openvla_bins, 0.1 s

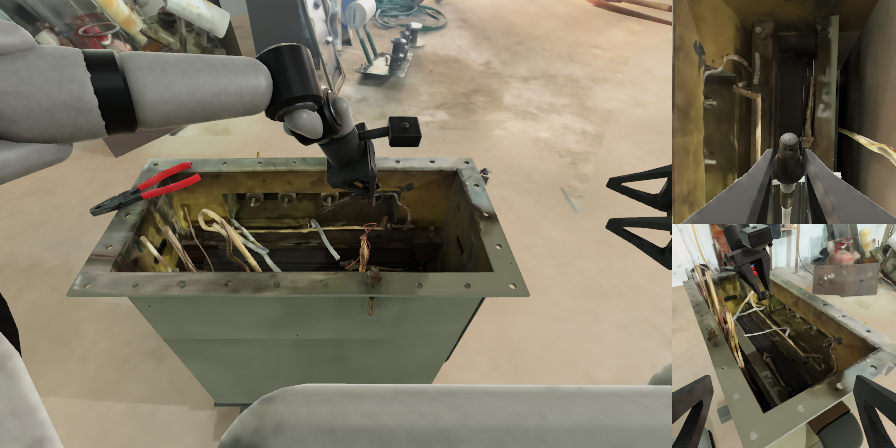R 359 -26 421, -85 -24 47, 50 -62 61, 89. L 54 -63 561, 43 49 76, 2 84 -55, 20. Base. Camera 1086, 0 -70 -72

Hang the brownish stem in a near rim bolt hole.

128 128 128 128 128 128 252 123 126 121 130 134 115 0 128 128 128
